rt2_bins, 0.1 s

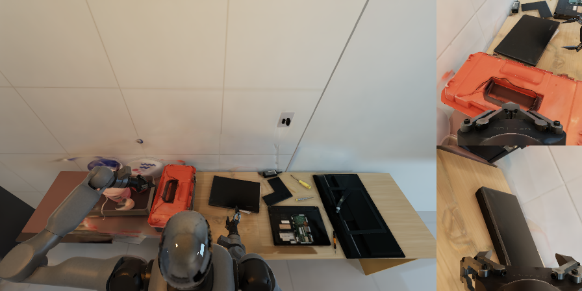R 396 -189 84, 95 -4 -32, 27 -45 85, 102. L 451 251 287, 30 -57 -77, -94 -33 -12, 0. Camera -126 -61 1269, 67 -3 -74, -2 -100 3

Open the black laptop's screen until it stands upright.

0 134 134 127 113 130 130 0 117 150 127 118 127 148 255
